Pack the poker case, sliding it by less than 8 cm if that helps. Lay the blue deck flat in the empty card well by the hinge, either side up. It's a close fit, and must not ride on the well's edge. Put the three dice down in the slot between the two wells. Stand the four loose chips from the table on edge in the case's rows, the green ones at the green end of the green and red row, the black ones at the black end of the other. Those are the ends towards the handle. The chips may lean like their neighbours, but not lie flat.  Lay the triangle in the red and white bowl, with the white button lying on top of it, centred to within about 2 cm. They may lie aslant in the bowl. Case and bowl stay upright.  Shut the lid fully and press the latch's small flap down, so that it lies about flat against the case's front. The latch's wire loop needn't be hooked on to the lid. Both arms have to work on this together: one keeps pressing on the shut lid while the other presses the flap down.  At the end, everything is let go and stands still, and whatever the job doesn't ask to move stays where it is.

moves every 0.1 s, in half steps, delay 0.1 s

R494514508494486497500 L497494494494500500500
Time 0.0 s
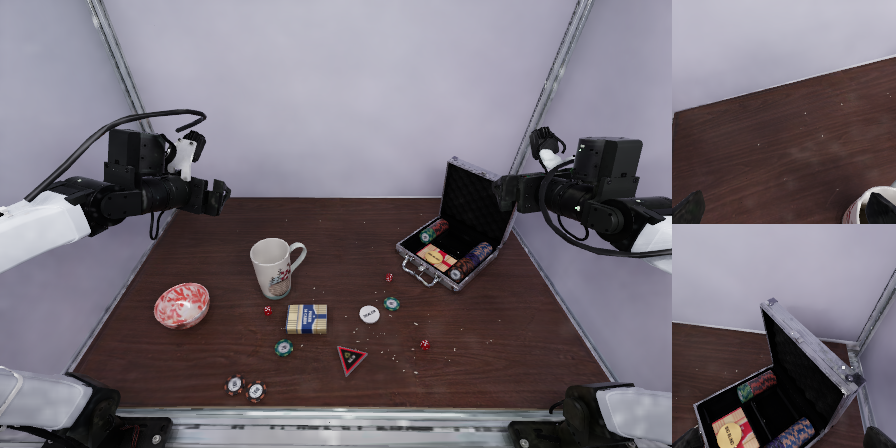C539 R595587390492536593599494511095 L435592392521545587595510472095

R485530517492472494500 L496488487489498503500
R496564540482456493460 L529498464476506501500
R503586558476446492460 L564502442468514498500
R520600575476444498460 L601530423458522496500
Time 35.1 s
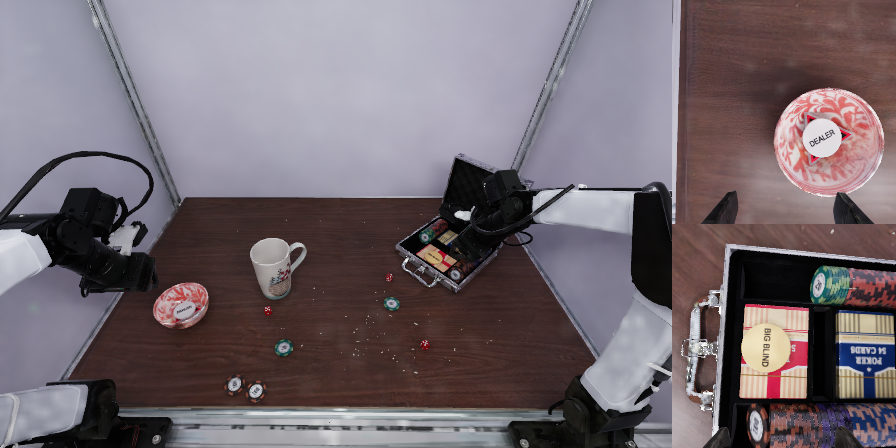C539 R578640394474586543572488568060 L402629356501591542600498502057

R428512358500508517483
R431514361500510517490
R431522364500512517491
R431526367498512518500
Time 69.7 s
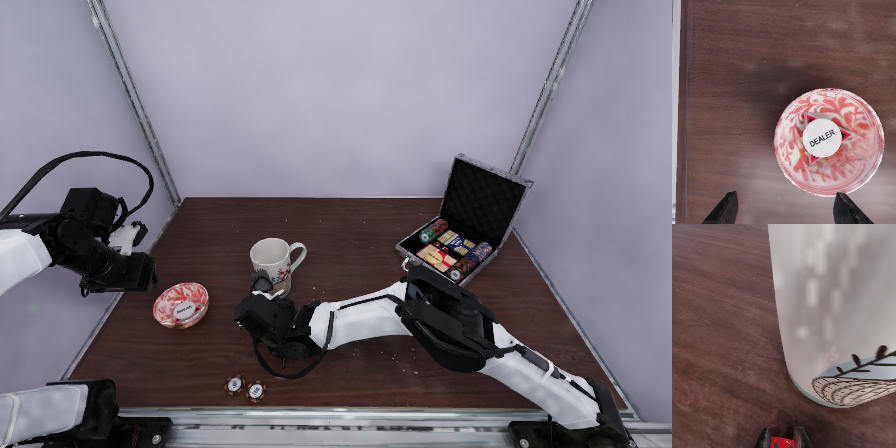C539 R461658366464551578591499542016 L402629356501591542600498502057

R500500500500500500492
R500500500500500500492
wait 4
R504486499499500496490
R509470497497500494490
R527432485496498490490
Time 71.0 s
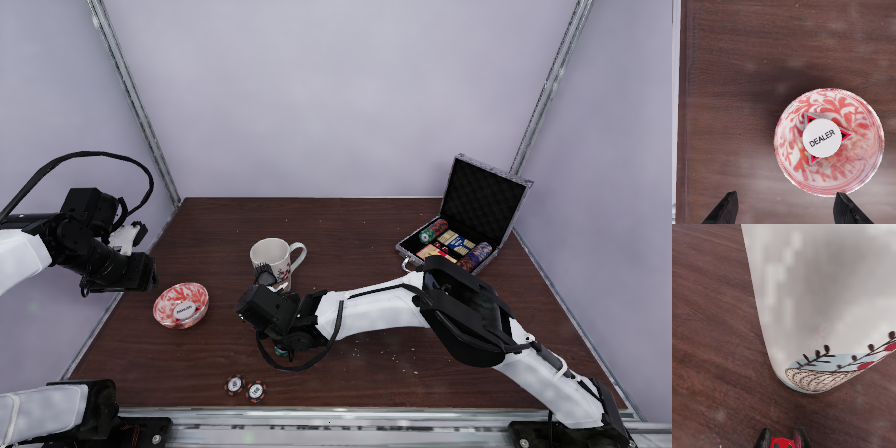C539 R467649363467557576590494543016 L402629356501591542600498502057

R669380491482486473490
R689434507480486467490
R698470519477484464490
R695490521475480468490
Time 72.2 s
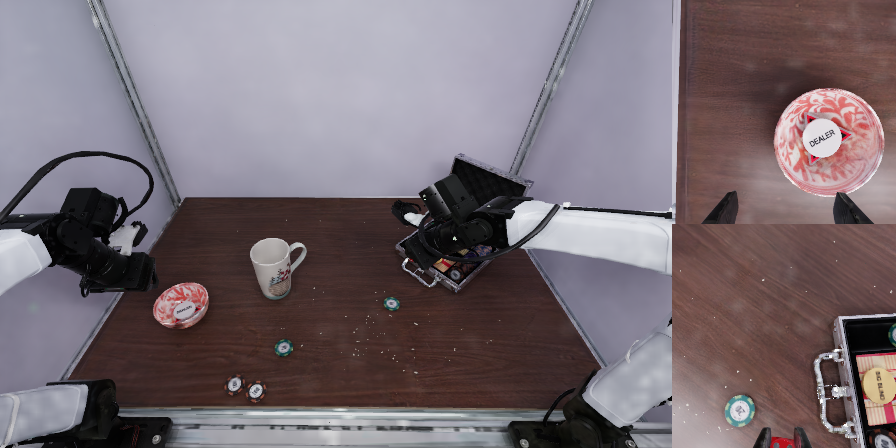C539 R547627381471579554580489559016 L402629356501591542600498502057

R633546564494470511490
R614560582495474513490
R603580598495480513490
R560578606497484511490
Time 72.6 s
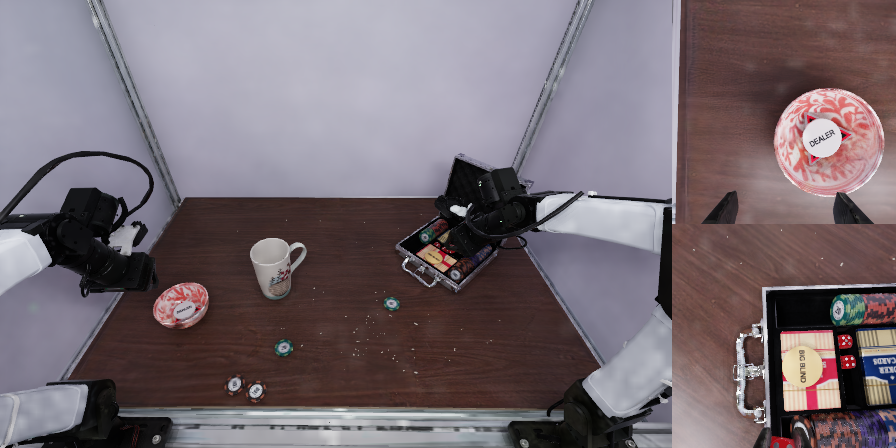C539 R574635395467581548579495562016 L402629356501591542600498502057

R527560612503490511490
R497532586507490510490
R483516558505492509490
R494506525504494507490
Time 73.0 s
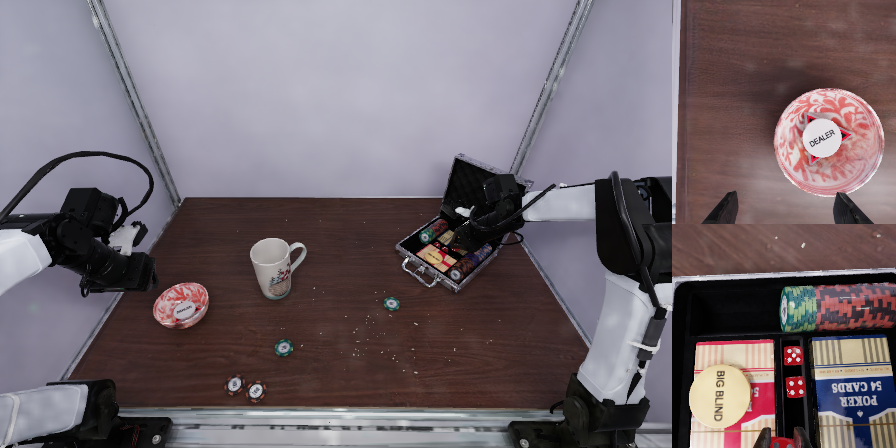C539 R582648411465582545578499563016 L402629356501591542600498502057

R503502509501496507490
R503500500501496507490
R501500499500496506490
R497500497500496506490
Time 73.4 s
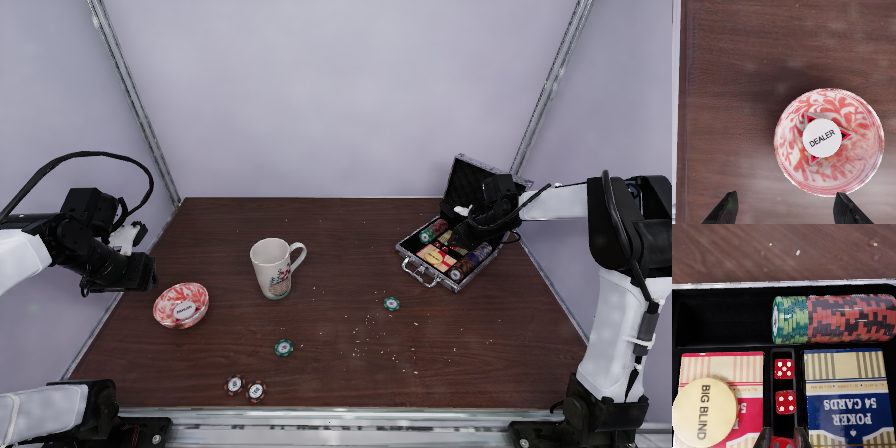C539 R582649413464581546577498564016 L402629356501591542600498502057

R493500496498496507490
R493498496498496507490
R493498496498496507490
R494498497
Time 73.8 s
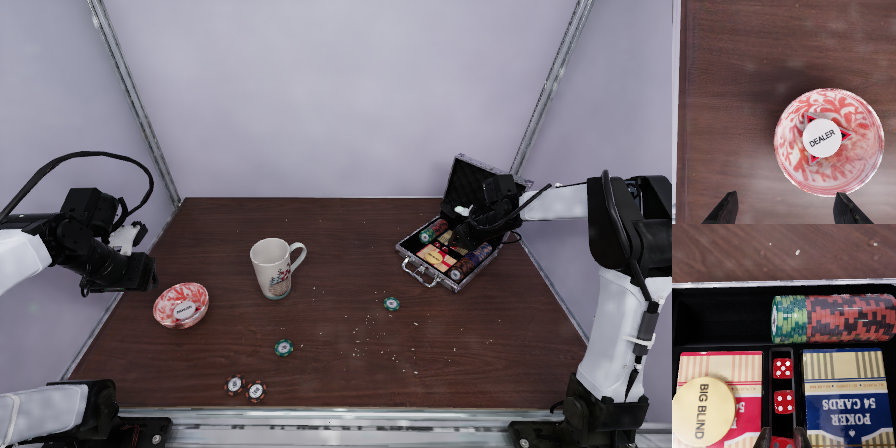C539 R582649413463581546577499564016 L402629356501591542600498502057

R497498497
hold
hold
hold
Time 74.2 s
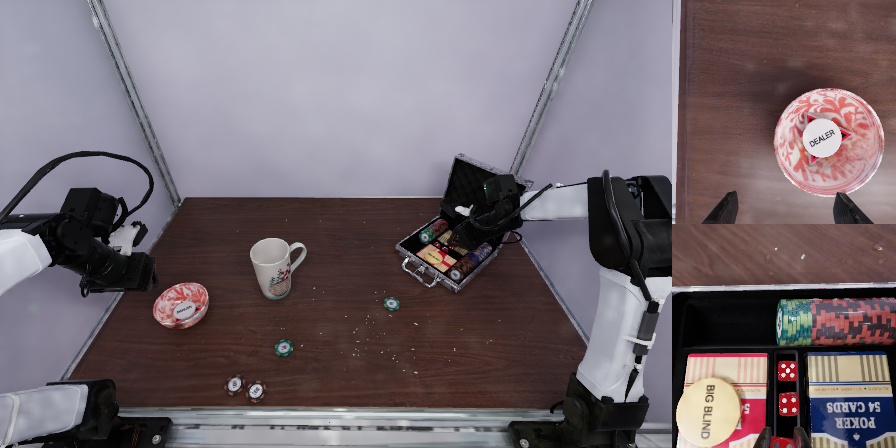C539 R581649413461580545576501565016 L402629356501591542600498502057

hold
R503512503501500499490
R506524506
R506532506
R504536504
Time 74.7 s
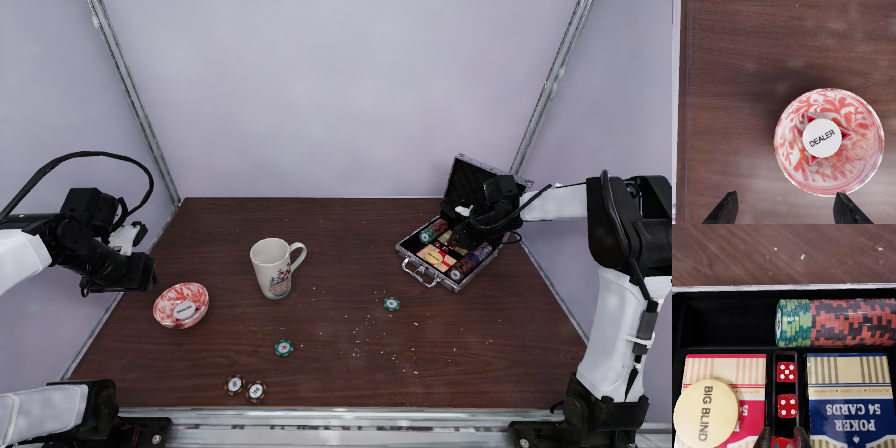C539 R582650414460580545576500565016 L402629356501591542600498502057

R501536499
R500536492499500499490
R500532489
R500528486
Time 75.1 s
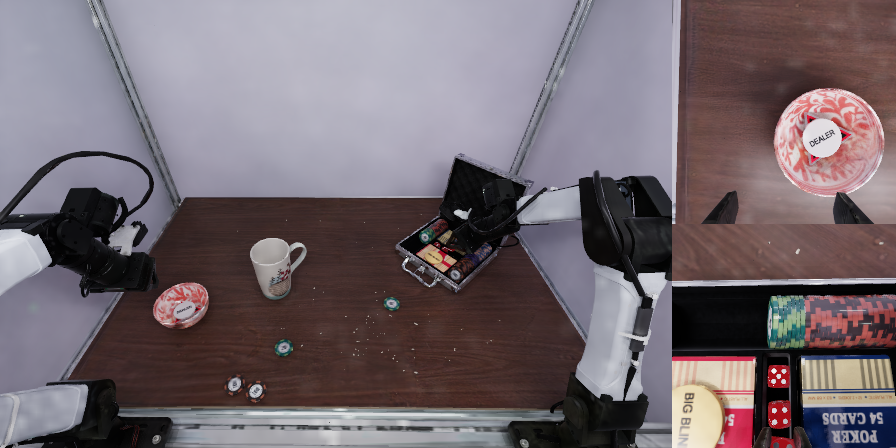C539 R582653415461580546576500565015 L402629356501591542600498502057

R500520489
R500518489
R502518487
R502518487
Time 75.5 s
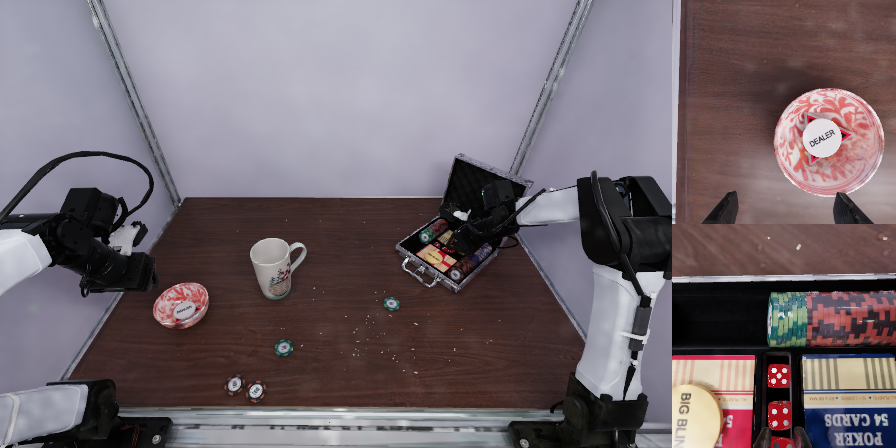C539 R582654415460580546576500565015 L402629356501591542600498502057

R502518487
R502512490
R502506496
R502504496
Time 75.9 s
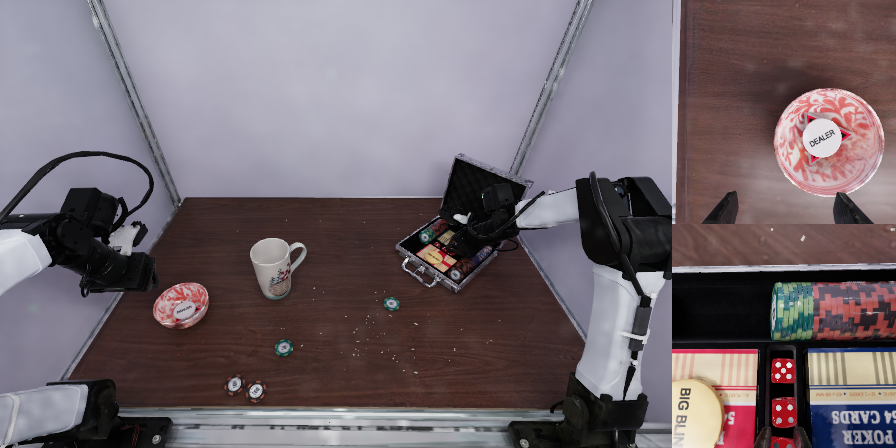C539 R582655414460580545576500565015 L402629356501591542600498502057

R502504496
R500502497
hold
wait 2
R501500499500502500514
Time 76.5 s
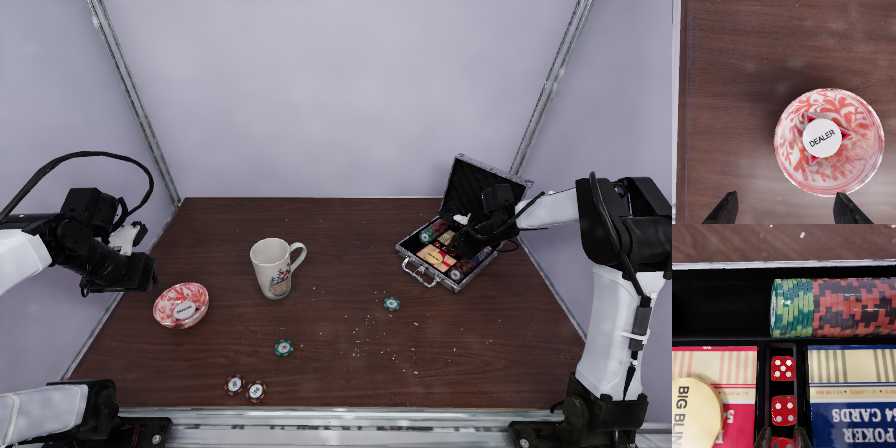C539 R582656414461580545576500565015 L402629356501591542600498502057

R501500499500502500511
R500500500500502500509
hold
hold
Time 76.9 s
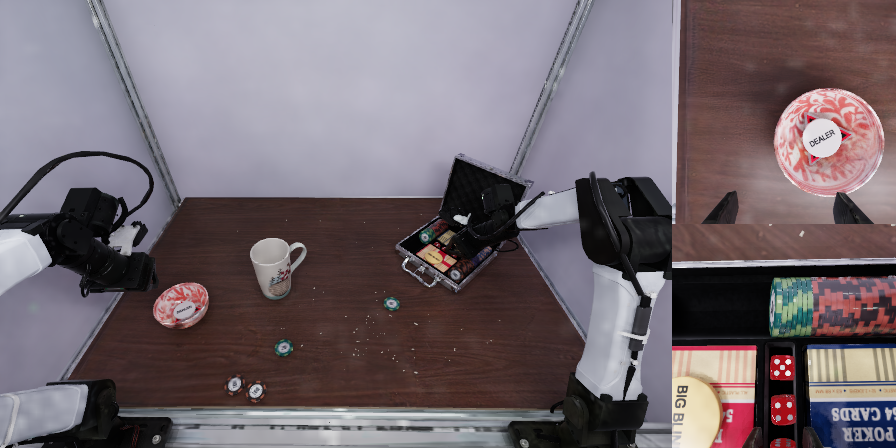C539 R582656414461580545576500565026 L402629356501591542600498502057

hold
R504484493497502500500
R507468487494504500500
R479440473497502500500
R450412459503498500500
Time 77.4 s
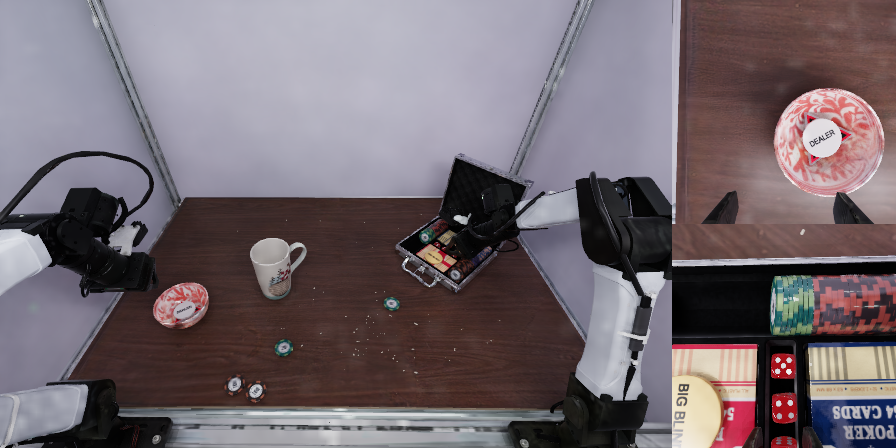C539 R583656413462581544576501565026 L402629356501591542600498502057

R404404443514492503500
R363412426522484506500
R344440412521482508506
R342460413522484509506
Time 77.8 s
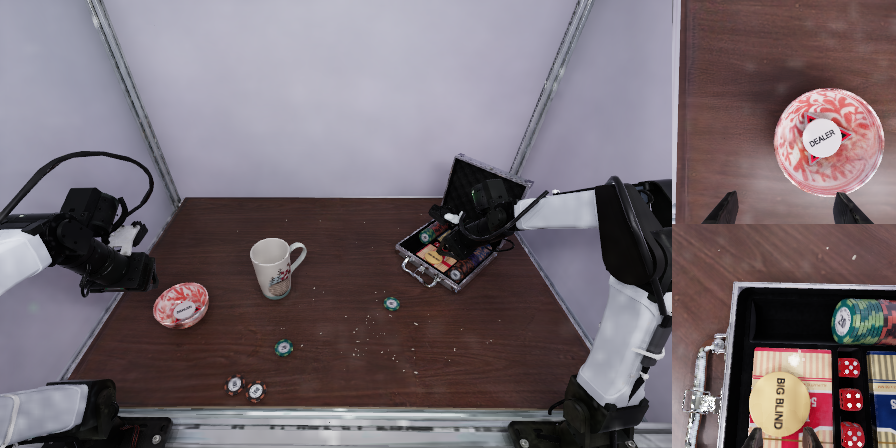C539 R569647401459581543572499570026 L402629356501591542600498502057

R346466420522488512512
R346466423524488516508
R345462427525488520512
R340460429525490523508
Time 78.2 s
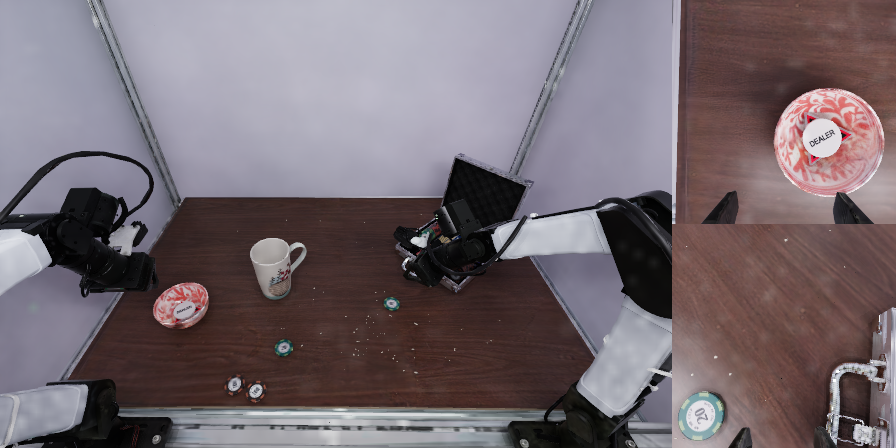C539 R545648383453579540562497578040 L402629356501591542600498502057

R338464426522488526512
R336464424519488529507
R336472421516488531509
R338486417512488530505
